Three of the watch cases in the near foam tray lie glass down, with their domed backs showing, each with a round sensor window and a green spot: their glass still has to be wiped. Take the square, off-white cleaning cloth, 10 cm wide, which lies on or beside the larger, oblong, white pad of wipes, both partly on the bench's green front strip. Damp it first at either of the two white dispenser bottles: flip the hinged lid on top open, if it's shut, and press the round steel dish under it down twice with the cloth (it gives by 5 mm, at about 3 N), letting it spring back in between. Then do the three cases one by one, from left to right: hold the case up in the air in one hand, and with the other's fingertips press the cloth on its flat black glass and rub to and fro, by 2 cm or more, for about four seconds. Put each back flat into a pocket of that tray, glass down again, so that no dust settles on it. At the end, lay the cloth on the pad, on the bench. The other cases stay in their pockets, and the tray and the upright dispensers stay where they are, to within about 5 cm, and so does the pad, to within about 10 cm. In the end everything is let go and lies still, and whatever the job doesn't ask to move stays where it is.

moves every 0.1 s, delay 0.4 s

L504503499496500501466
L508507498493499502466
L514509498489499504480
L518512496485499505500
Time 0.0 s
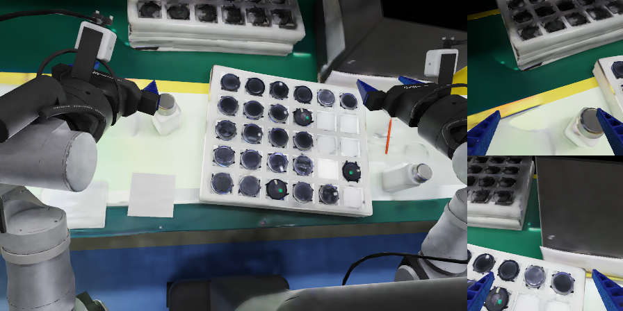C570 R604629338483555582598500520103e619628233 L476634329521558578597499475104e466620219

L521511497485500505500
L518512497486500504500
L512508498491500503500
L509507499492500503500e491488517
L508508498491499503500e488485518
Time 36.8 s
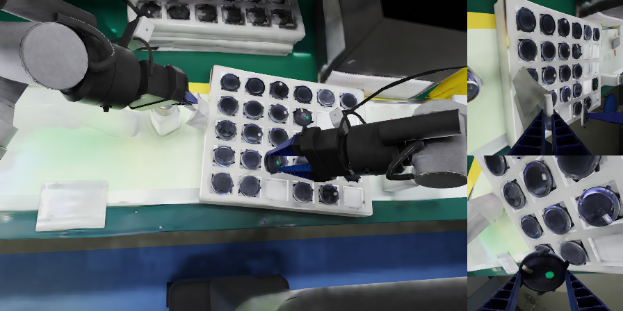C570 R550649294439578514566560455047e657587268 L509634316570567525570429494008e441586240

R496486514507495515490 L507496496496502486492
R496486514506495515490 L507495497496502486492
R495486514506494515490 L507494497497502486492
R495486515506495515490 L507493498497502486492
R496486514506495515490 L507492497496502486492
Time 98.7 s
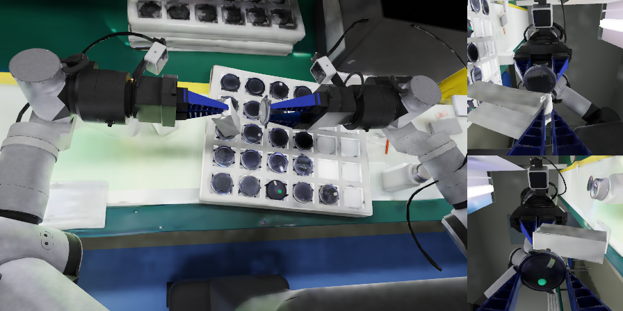C570 R539625310400500495500600500048e637612261 L522622309600500505500400500008e456604247

L526500498
L520499498
L510503499
L504507498
L502518498
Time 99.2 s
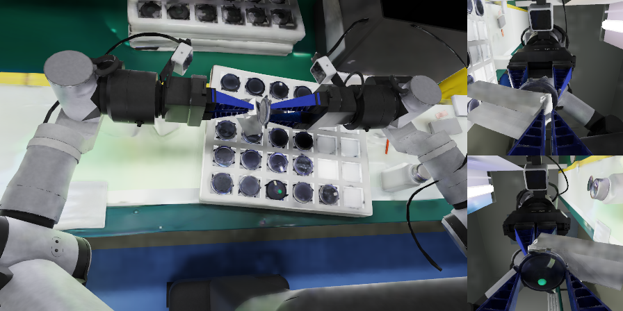C570 R539625310400500494500600500048e637612261 L536621310600500506500400500008e458607247

L502526498
L502521499
L502512499
L502497499
L502487498
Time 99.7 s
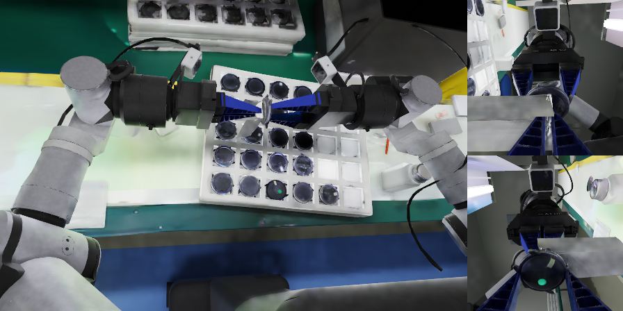C570 R539625310400501495501600500048e637612261 L538628310600500506500400499008e461608247

L502476498
L502471499
L503477499e497500496
L503486499e500502497
L503500498
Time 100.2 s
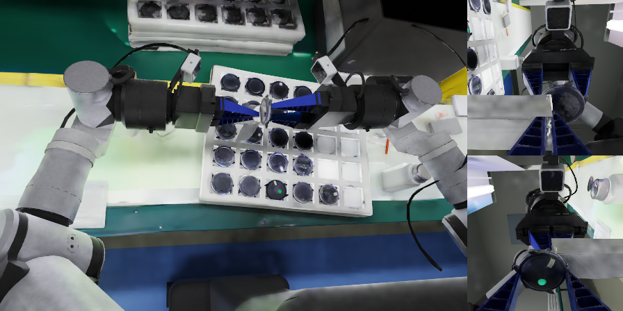C570 R539625310400500495500600500048e637612261 L538626310600501506501400501008e461609247

L503511498
L503522498
L503528498
L503521498
L503513499
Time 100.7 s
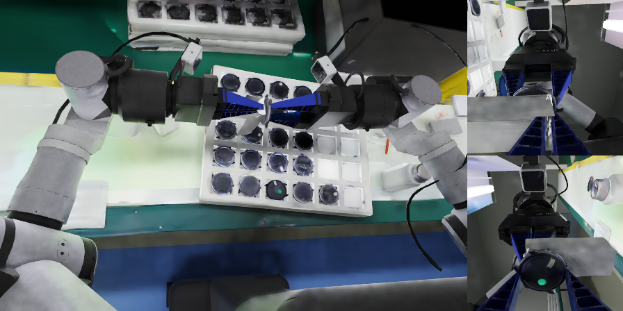C570 R539625310400500495500600500048e637612261 L538621310600500506500400500008e460608246

L503498499
L503487498
L502476498
L503470498
L503477499
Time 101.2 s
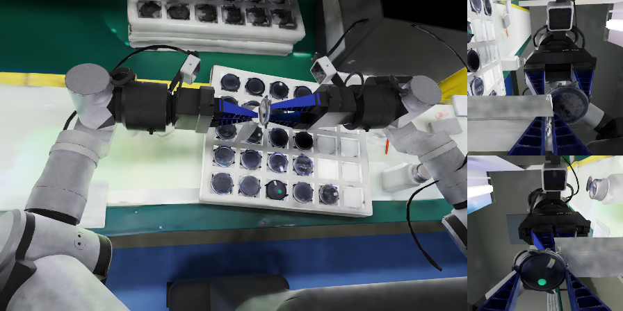C570 R539625310400501495501600500048e637612261 L538630310600500506500400500008e463610248

L503485498
L503500498
L503511499
L503522499
L503528498
